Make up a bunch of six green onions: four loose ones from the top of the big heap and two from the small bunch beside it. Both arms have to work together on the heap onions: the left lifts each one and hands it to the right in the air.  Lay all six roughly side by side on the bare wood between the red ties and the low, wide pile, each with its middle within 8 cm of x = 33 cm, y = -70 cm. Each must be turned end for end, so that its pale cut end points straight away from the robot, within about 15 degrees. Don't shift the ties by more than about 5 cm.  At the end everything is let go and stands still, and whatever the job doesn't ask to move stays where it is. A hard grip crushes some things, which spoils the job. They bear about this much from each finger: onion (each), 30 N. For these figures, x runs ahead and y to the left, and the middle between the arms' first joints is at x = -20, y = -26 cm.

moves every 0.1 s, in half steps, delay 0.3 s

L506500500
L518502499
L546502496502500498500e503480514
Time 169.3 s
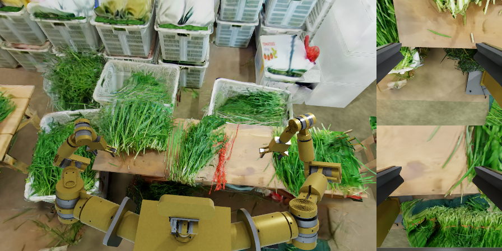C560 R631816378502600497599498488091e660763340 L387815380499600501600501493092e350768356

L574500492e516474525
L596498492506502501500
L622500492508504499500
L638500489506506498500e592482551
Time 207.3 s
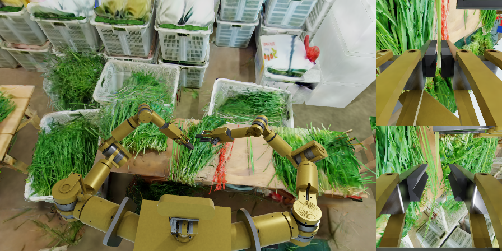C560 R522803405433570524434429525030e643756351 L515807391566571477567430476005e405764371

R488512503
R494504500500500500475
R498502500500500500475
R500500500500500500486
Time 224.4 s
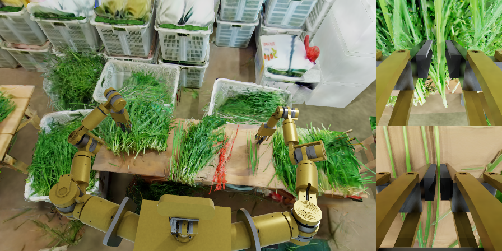C560 R632850422500600500600500492005e640751355 L411818425500600500599500486019e373747375

R500500500500500500514 L500498500500500500487
R500500500500500500510 L500500500500500500487
R500500500500500500506 L500500500500500500494
hold
hold
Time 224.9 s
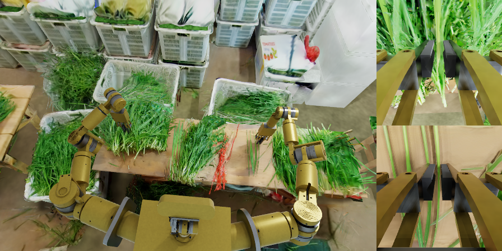C560 R632850422500600500600500492015e640751355 L411818425500600500599500486005e373747375

hold
R500490500 L500492500
R498480500 L500484500
R496450502500496500500 L500464500
R494424500500494500500 L500446502
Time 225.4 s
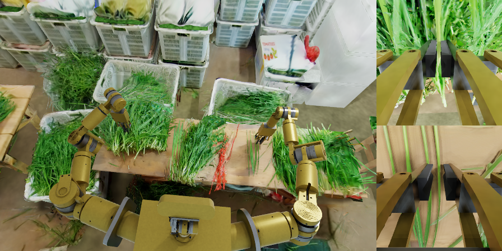C560 R632850422500600500600500492015e640750355 L411818425500600500599500486005e373746375

R476406500502478498500 L506436503
R460400497502462496500 L512434501
R433408493503444490516 L536444493502500496500
R411416489507428485516 L557456485500502494500
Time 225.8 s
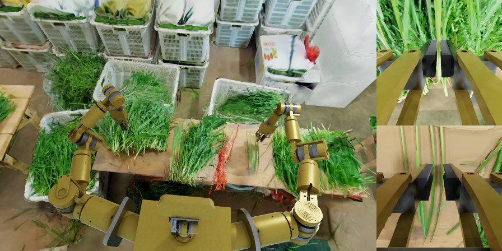C560 R629836421500600499600500500015e640746356 L410809424499600500599501486005e375742376

R395440487511420483511 L586480475497506488500
R388464485512418481500 L608498467497506482500
R384474483516418481500 L615506462496506476500
R384474483521416482500 L619512460494508474500
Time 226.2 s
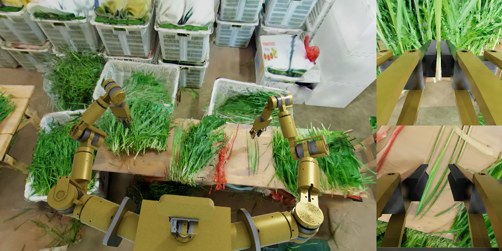C560 R612819418509599506587489548030e637743357 L421800421504600499599495485005e379739378

R386476481523416486500 L619514458492508473500
R386476479523418490500 L621512456492508473500
R388476479526418494500 L619512456494508474500
R388476479526418498500e517518493 L621512456494508472500
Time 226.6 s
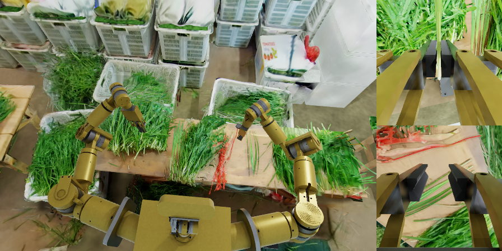C560 R588813415512595527540470587030e632744358 L447801413523597494595476481005e384743378

R390476477526416502500e531522487 L621512456492508473500
R390480477525418506500 L619514454492508475500
R396480477523422510500 L619514454492508473500
R394478477521422514500 L619514454492508473500
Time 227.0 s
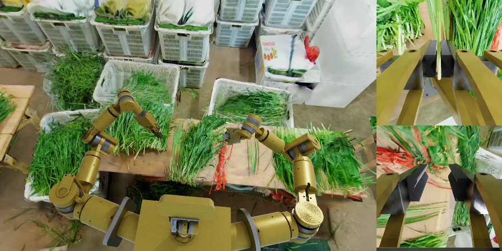C560 R561808410489588547480452585030e635747356 L473803405542590488587456478005e390751376

R408482480515426515500 L615514456492508475500
R416486483511428515500 L611512455492508477500
R437490489507446513500 L589510463495504482500
R455496494501462510500 L568508470495504486500
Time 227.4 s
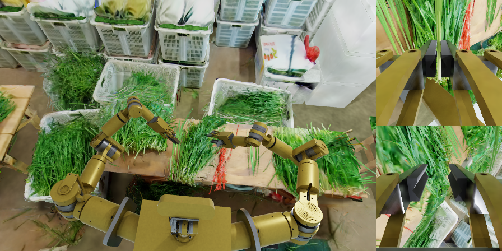C560 R536802404451577541441436549030e644751353 L499805397559579481575438475005e397759374

R471498494500476506500 L539506483497504492500
R486498499498492504500 L517502491
R496500498 L508500495
Le506508496
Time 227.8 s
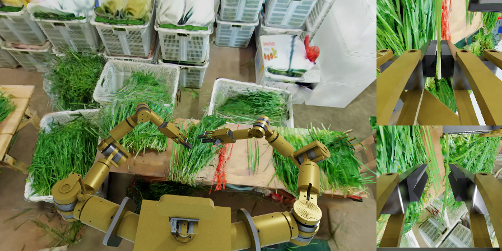C560 R526800403435571525434430526030e646754351 L514807391566571477567430476005e404763371

hold
hold
hold
hold
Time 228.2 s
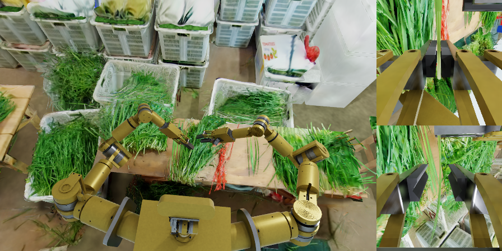C560 R525800402434571524434429524030e645754351 L515807390566571477567430475005e405764371

R496504500
R492508501
R482516501
R474522504
R470524502
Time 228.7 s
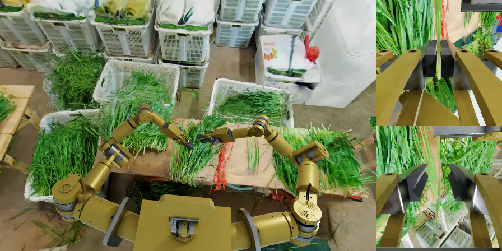C560 R524800402433571524434429524030e644755351 L515807390566571477567430475005e405764370

R470524500
R478518500
R486512499
R494504499500500500475
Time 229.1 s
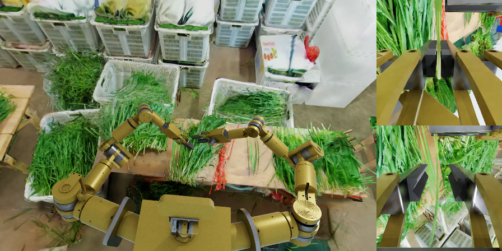C560 R519805404433570524434429524030e640757352 L515807390566571477567430475005e405764370

R498500498500500500475
R500500500500500500486
hold
hold
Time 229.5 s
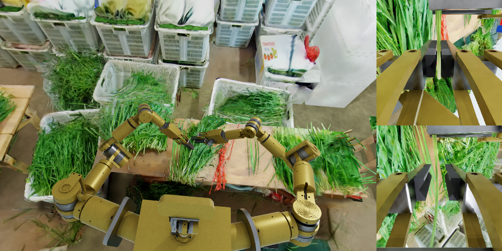C560 R517807404434571524434430525005e638758352 L515807391566571477567430475005e405764370

hold
L498500502500500500515
L500498502500500498515
R502500500 L496494502500500498510
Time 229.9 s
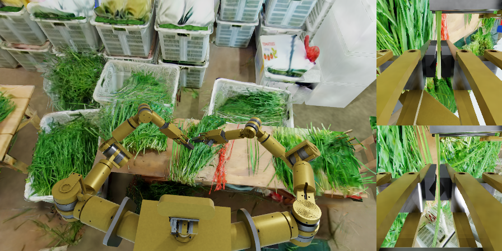C560 R517807404434571524434429525004e638758352 L515807390566571477567430475005e405764370

R504500500 L490492503
R524500504500504498500 L469484511500498502500
R543500507500508496500 L449476514
R579502513497528490500 L418476523503496510500
